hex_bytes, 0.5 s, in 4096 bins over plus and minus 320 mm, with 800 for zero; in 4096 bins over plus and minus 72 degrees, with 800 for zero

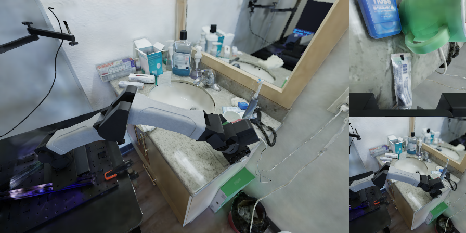R 261 497 293, 55 74 39, 71 -66 24, 30. Camera 518, 1 70 71, 100 -1 0

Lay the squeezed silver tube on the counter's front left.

7F67FF81A800800800AFC
